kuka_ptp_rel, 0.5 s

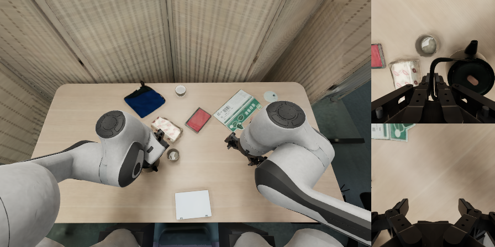R joints 64 -43 -63 -162 -50 127 40, 337 -197 153, 0 0 -100, -66 -76 0, 85. L joints -30 -12 12 -165 -9 164 79, 374 124 122, 15 -14 -98, -72 66 -20, 7. Camera 169 -3 781, 42 2 -91, 2 -100 -1

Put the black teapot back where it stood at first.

L: PTP_REL {A1 2.27, A2 -1.82, A3 1.65, A4 -1.04, A5 0.78, A6 -1.05, A7 3.06}
L: GRIP(0.0)
